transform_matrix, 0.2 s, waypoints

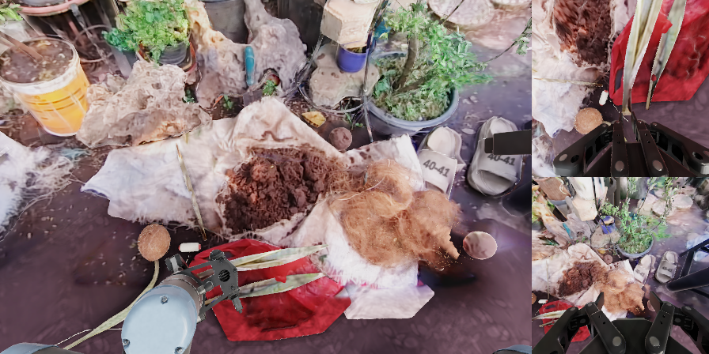R 376 -368 425, 50 -2 -87, -2 -100 1, 88. L 255 151 106, 27 11 -96, -88 -39 -29, 19. Camera 169 4 761, 45 -4 -89, -5 -100 2
right matrix: 0.866 -0.015 0.499 0.376 -0.007 -1.000 -0.019 -0.368 0.499 0.013 -0.866 0.425; gripper: 0.088
left matrix: 0.403 -0.875 0.266 0.255 -0.915 -0.387 0.115 0.151 0.002 -0.290 -0.957 0.106; gripper: 0.019

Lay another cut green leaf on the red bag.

left matrix: 0.346 -0.898 0.273 0.249 -0.938 -0.332 0.098 0.148 0.003 -0.290 -0.957 0.084; gripper: 0.018
